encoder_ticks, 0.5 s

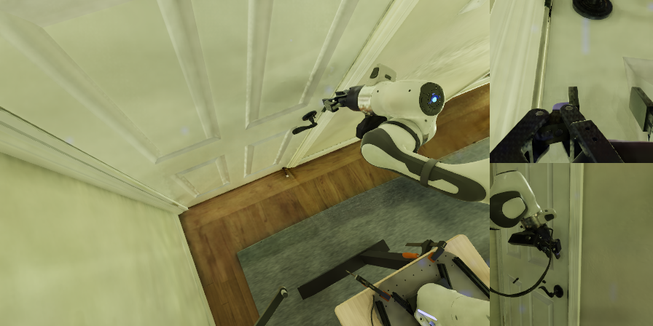R joints 2 24 2 -100 -3 161 1, 797 61 282, 59 4 -81, -9 100 -1, 50. Camera 517 532 1021, 26 -13 -96, -44 -90 0
2074,2323,2072,915,2016,3876,2062,50

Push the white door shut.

2081,2235,2070,816,2017,3868,2080,88
